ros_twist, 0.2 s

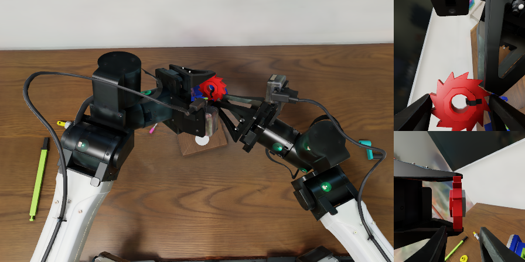R 312 -16 423, 57 82 7, 71 -45 -55, 31. L 330 12 446, 45 -83 -32, -58 -1 -81, 53. Camera 50 42 932, 38 -1 -93, -3 -100 0

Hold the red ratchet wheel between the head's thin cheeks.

right_twist: {linear: {x: -0.001, y: -0.001, z: -0.001}, angular: {x: 0.00, y: 0.00, z: 0.00}}
right_gripper: {position: 0.033}
left_twist: {linear: {x: 0.000, y: 0.000, z: 0.000}, angular: {x: 0.00, y: 0.00, z: 0.00}}
left_gripper: {position: 0.013}
